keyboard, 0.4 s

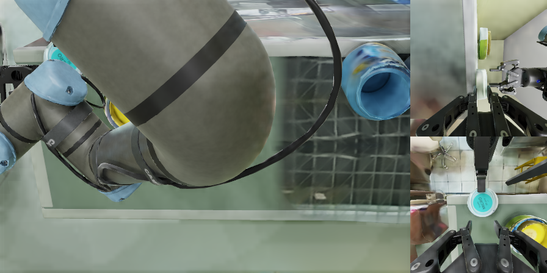R -369 930 -306, 0 100 0, 100 0 5, 58. L -376 973 -213, 5 0 -100, 0 -100 0, 26. Camera 852, -9 92 -39, 100 9 0

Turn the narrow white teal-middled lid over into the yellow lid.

L> w1 x26
